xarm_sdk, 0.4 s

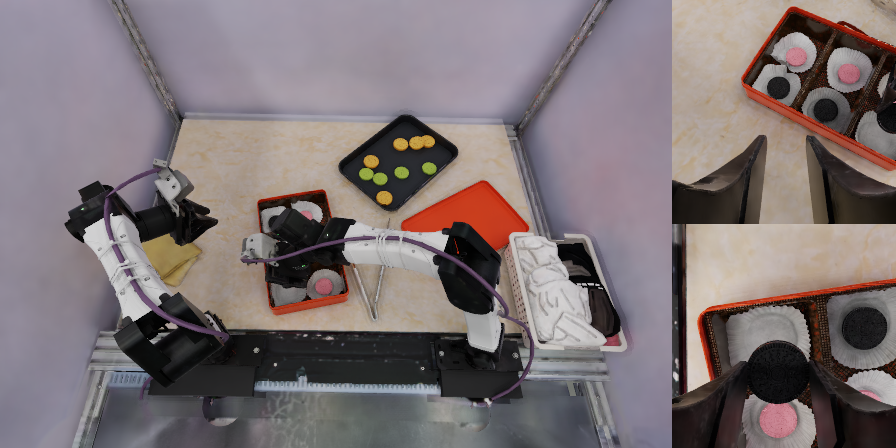R 160 159 101, -5 62 -78, 100 8 0, 45. L 236 313 253, 62 -69 -38, -75 -67 -1, 29. Camera -149 42 932, 48 0 -88, 2 -100 1
right.set_servo_cartesian([160.3, 158.8, 100.5, -179.8, -38.7, 94.5])
right.set_gripper_position(454)
left.set_servo_cartesian([235.9, 313.3, 252.6, -178.6, -67.4, -49.5])
left.set_gripper_position(293)

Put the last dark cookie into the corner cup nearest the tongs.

right.set_servo_cartesian([155.3, 159.8, 53.7, -179.2, -37.1, 94.5])
right.set_gripper_position(348)
left.set_servo_cartesian([235.9, 313.2, 252.5, -178.7, -67.5, -49.5])
left.set_gripper_position(304)
